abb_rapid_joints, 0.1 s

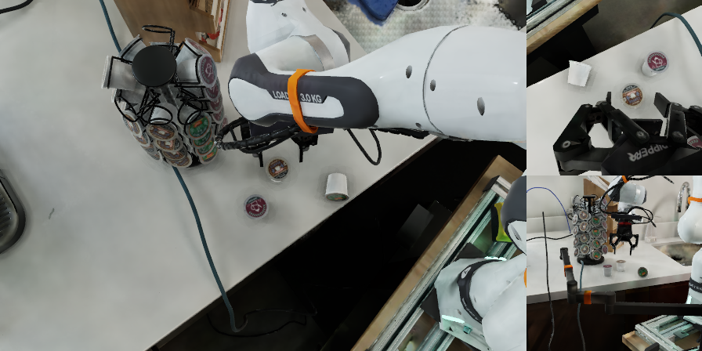R joints -10 14 7 -125 19 115 28, 455 55 81, -36 34 -87, 68 73 1, 72. Camera 326 263 1029, 14 -17 -98, -77 -64 0
MoveAbsJ [-9.9,14.0,7.5,-124.5,18.6,114.6,28.4], vmax, fine, tool0;
g_MoveTo 71.9;

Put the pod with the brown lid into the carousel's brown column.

MoveAbsJ [-10.4,15.4,7.3,-123.0,20.0,112.9,29.2], vmax, fine, tool0;
g_MoveTo 72.1;
